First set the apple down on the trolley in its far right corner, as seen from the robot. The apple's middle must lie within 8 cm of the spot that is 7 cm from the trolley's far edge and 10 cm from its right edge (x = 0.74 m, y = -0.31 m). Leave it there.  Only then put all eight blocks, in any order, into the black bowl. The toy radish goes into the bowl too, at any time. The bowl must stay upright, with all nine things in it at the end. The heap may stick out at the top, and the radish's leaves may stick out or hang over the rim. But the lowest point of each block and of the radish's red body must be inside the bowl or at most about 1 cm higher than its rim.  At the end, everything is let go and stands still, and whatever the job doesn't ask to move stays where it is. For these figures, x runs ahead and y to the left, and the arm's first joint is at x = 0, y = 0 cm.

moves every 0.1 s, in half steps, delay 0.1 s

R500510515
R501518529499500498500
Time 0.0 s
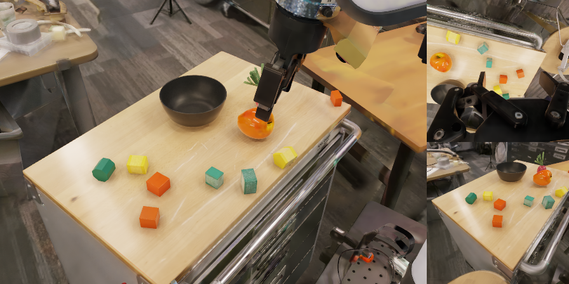C541 R522604386484599505455498411088e635547321

R503532554499500496500
R502544579499500496500
R500546586501500496500
R500550592500500494500
R501552594500500494500
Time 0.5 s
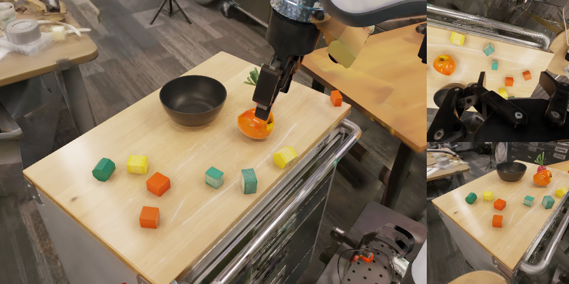C541 R523610395486599504454497411088e631544324

R502552596500500494500
R501538580
R499536580503498495500
R498536585503498495500
R499540595502500493500
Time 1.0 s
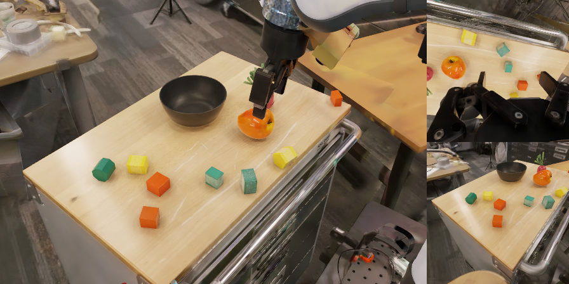C541 R524620408489599502453497412088e622539330

R499534582
R498536585502500493500
R497540589502498493500
R498544597502498493500
R500536584
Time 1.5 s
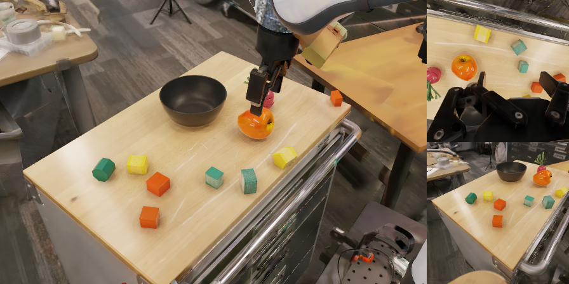C541 R524628420492600501452498413088e613535337

R499540587
R499542589501498496500
R502546596500498494500
R501536582500498494500
R499540582502500493500
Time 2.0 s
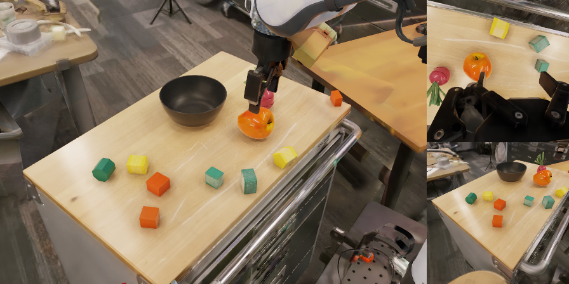C541 R525637434496600500451498413088e603533347

R496538579
R497538575503498495500
R498530564
R498526558
R497520549
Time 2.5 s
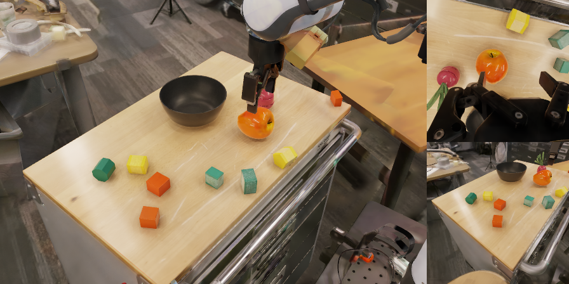C541 R525644443499600500451499413088e595534355

R498518545502498499500
R498514540
R497512537
R495508531
R495508529501500502500
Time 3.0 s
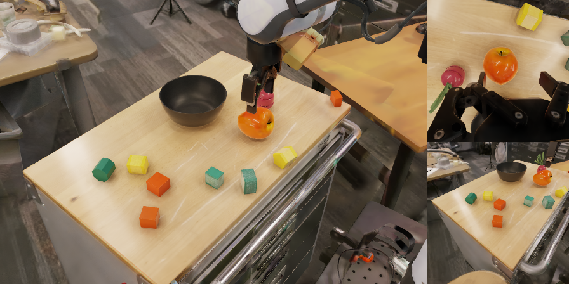C541 R526648447500600500451500413088e590534359

R496510527
R496512527
R495510523
R494504521
R493500517
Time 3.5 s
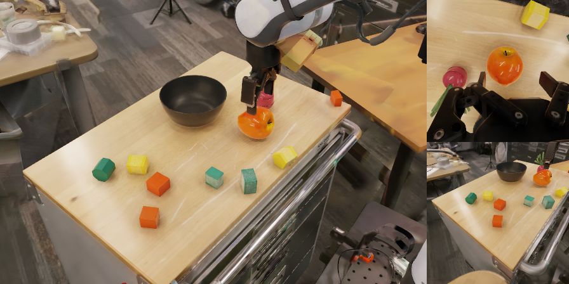C541 R526650449501600500451500413088e588535361

R493496517
R492496515
R492496515
R495498512
R497500509
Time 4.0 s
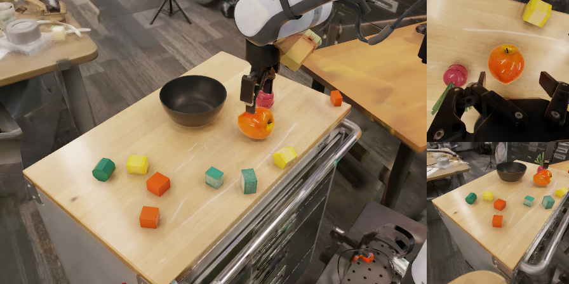C541 R525650450500600500451500413088e588535361

R499502504
hold
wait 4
R499516498
R501536497500498500500
R501564497
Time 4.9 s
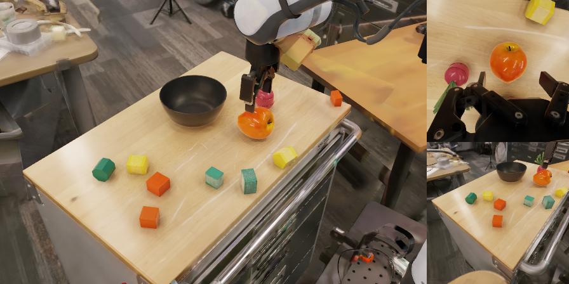C541 R525651452499600500451500413088e586536363

R504588494499496498500
R504578494
R504570494
R503560495
R503550495
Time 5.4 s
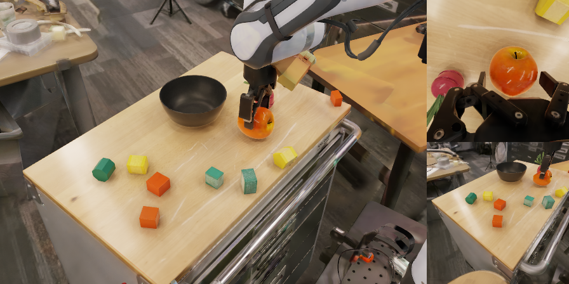C541 R525665452500600500452500412088e581537367

R504542492
R504528492
R504516492
R502506493
R501502491
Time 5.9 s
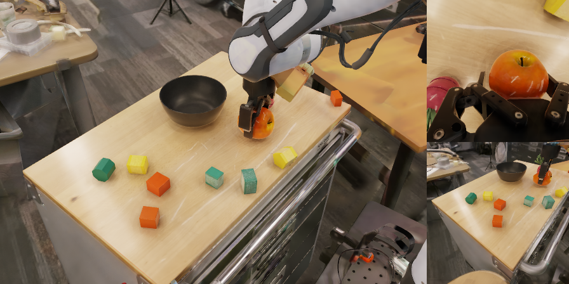C541 R525670452501600500452500412088e579539370

R503500491501500502460
R503500491501500502460
R501500491500500500460
R502496493500500500460
R502498493500500500460
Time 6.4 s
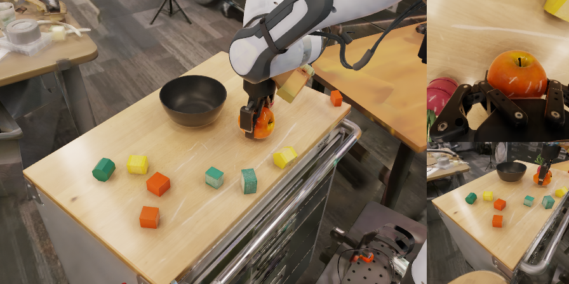C541 R525670452500600500452500412072e579539370

R502498493500500500460
R503498495500500500460
R501498496
hold
hold
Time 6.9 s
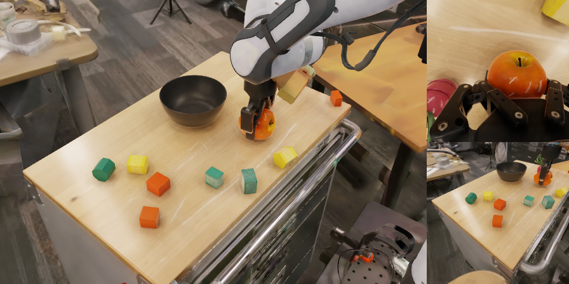C541 R525670451500600500452500412072e580538369

hold
R501484504
R501470504
R501434502
R503404501
R502372508
R501350516
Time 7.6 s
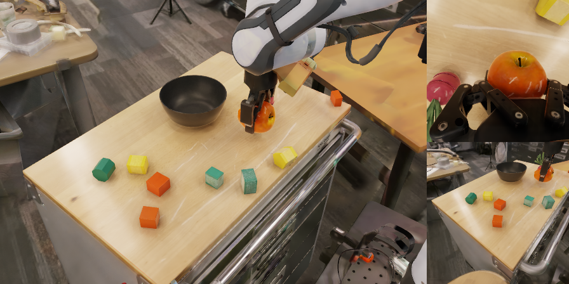C541 R525663451498600500453499412072e583537366

R495352544
R489362569498502494490
R484400587498502492490
R479434597498502492490
R474462603497500490490
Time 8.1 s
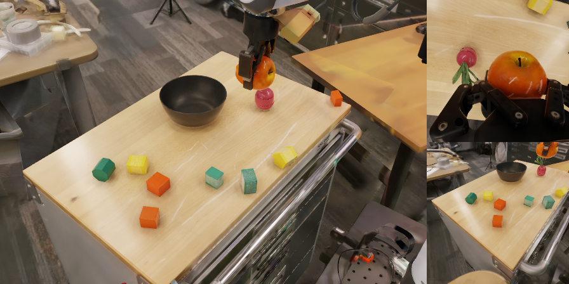C541 R522635460496600502452500412072e587536363

R480486580495500491490
R475498584496498493490
R470500590494498496490
R467498601494498496490
R472498583494500496490
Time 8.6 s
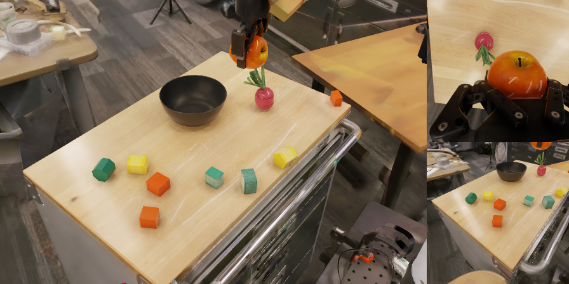C541 R519633472498600502452501412072e580539370

R471506585494500496490
R468514588494498496490
R464516598494498496490
R469516579494498496490
R468524582494498496490
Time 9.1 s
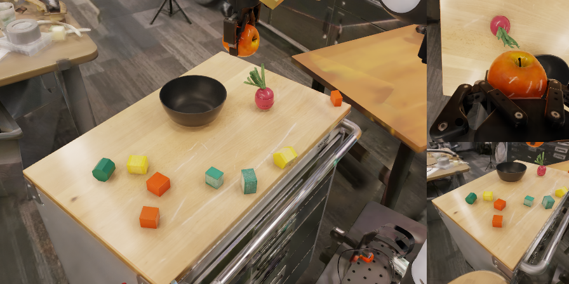C541 R515634488498600502452501412072e572546382

R466532584495498497490
R463536594
R469530573
R468542571496498495490
R466550570497498497490
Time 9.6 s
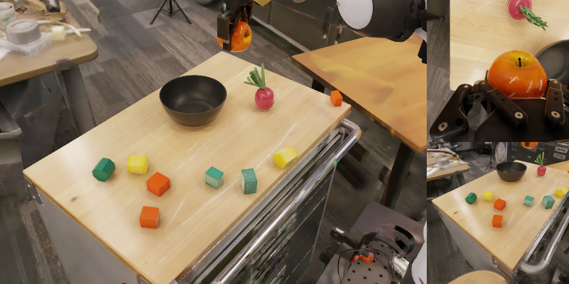C541 R512639501499600501451501413072e565556393

R463556573
R465564568495496497490
R470566558495496497490
R472562549
R475548533
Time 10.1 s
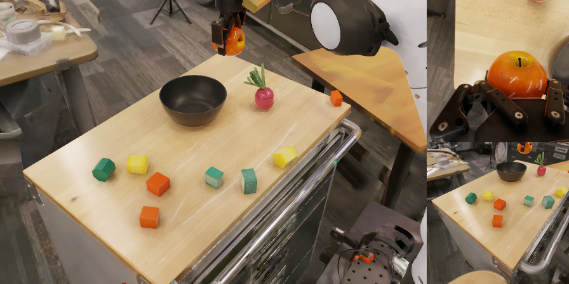C541 R509648510499600501451500413072e561567402

R476540523
R480532515
R482528508
R483528506
R485526505
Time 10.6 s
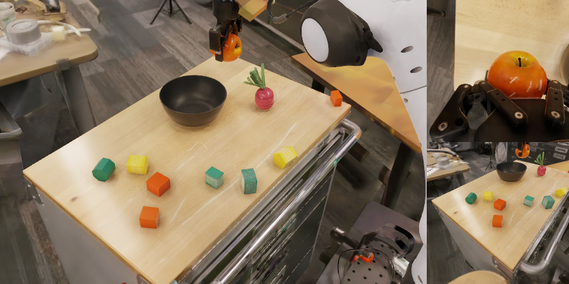C541 R508655514499600501451500413072e559574406

R485522505
R485522505
R486524502
R486524502
R484520503
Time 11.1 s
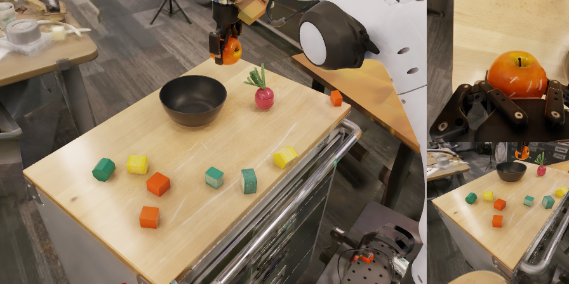C541 R508657514500600500451500413072e559576407

R484516503
R485512505
R485510505
R485510505
R485510505
